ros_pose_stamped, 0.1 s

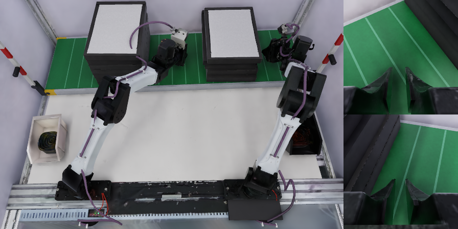R 590 -442 82, 89 32 -33, 31 -95 -8, 17. L 592 -73 71, 81 -48 -34, -50 -87 2, 19. Camera -177 -51 953, 46 3 -89, 0 -100 -4
right_pose: {position: {x: 0.5898, y: -0.4418, z: 0.0819}, orientation: {x: -0.808, y: -0.105, z: -0.566, w: 0.125}}
right_gripper: {position: 0.0171}
left_pose: {position: {x: 0.5924, y: -0.0728, z: 0.0705}, orientation: {x: 0.791, y: -0.205, z: 0.555, w: 0.157}}
left_gripper: {position: 0.0191}

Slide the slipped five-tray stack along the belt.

right_pose: {position: {x: 0.6128, y: -0.4267, z: 0.0611}, orientation: {x: -0.814, y: -0.157, z: -0.536, w: 0.160}}
right_gripper: {position: 0.0184}
left_pose: {position: {x: 0.6198, y: -0.0799, z: 0.0657}, orientation: {x: 0.794, y: -0.205, z: 0.551, w: 0.157}}
left_gripper: {position: 0.0195}
